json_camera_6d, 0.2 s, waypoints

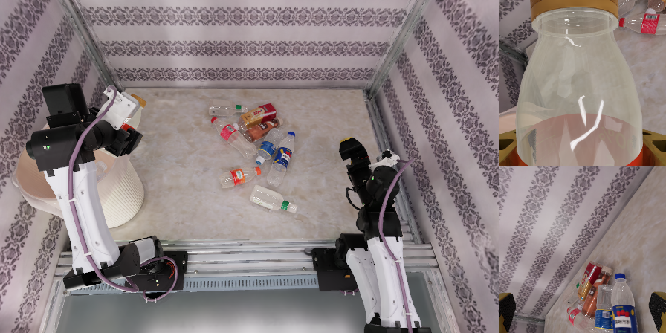R 297 -47 823, -9 -77 64, 49 52 70, 93. L -314 -96 691, 5 -27 96, 84 53 10, 57. Camera 950, 2 -49 -87
{"right": {"position": [0.297, -0.047, 0.823], "rotation": [0.867, -0.374, -0.329, 0.490, 0.523, 0.697], "gripper": 0.093}, "left": {"position": [-0.314, -0.096, 0.691], "rotation": [0.539, -0.804, -0.251, 0.841, 0.532, 0.102], "gripper": 0.057}}

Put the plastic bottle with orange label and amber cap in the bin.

{"right": {"position": [0.297, -0.046, 0.823], "rotation": [0.870, -0.372, -0.323, 0.484, 0.522, 0.702], "gripper": 0.093}, "left": {"position": [-0.365, -0.084, 0.678], "rotation": [0.441, -0.867, -0.232, 0.893, 0.399, 0.208], "gripper": 0.034}}
